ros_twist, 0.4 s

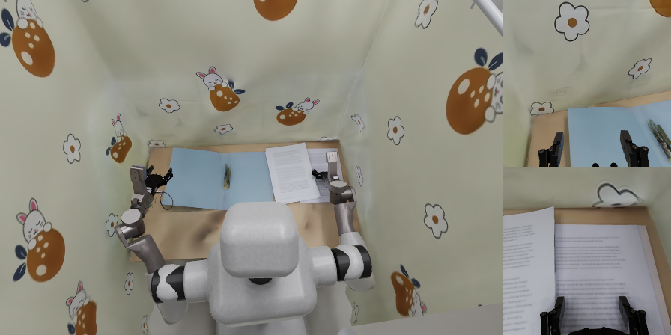R 516 -370 20, 77 -5 -64, -8 -100 -2, 69. L 466 338 261, 93 -24 -28, -26 -97 -3, 70. Camera -147 18 1212, 52 -3 -85, -11 -99 -3

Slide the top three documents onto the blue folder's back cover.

right_twist: {linear: {x: -0.001, y: -0.008, z: 0.024}, angular: {x: 0.01, y: 0.01, z: 0.00}}
right_gripper: {position: 0.069}
left_twist: {linear: {x: 0.000, y: 0.000, z: 0.000}, angular: {x: 0.00, y: 0.00, z: 0.00}}
left_gripper: {position: 0.070}
